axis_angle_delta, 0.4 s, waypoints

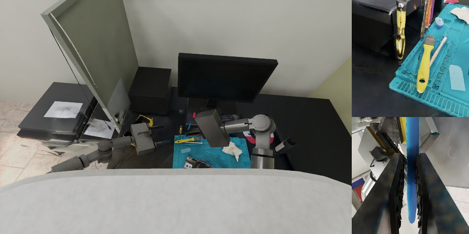R 407 -60 264, 21 75 -63, -45 -49 -74, 7. L 470 62 138, 35 -88 -31, -93 -38 2, 94. Base. Camera 63 0 909, 56 0 -83, 0 -100 0

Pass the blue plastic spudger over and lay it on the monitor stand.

right gripper: 0.3
left position: -1.1 -1.7 1.7; rotation: -0.52 0.81 0.27 28.3; gripper: 9.4
base: 0.0 0.0 0.0
